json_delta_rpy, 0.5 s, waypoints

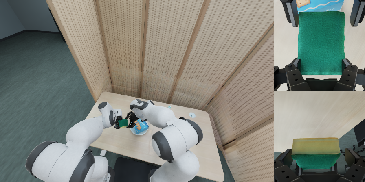R 384 66 185, -19 66 -72, -97 -26 2, 85. L 371 134 180, 6 -25 -97, -97 -25 0, 59. Camera -99 -39 1129, 69 2 -72, 5 -100 2

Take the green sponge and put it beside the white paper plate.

{"right": {"position": {"x": 2.8, "y": 7.4, "z": -8.4}, "rotation": {"roll": -0.3, "pitch": -1.2, "yaw": -0.2}}, "left": {"position": {"x": 0.1, "y": 0.0, "z": 0.1}, "grip": 0.23}}
